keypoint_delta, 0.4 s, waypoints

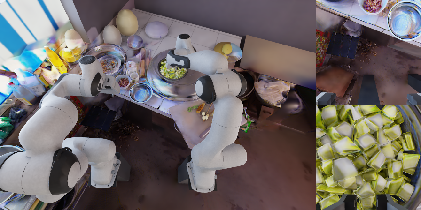R 174 953 837, 1 100 -2, 97 -1 26, 22. L -298 821 517, -1 100 0, 100 1 -7, 78. Camera 1142, 2 88 48, 100 -2 0

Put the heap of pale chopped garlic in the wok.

R613502360490499512502500495
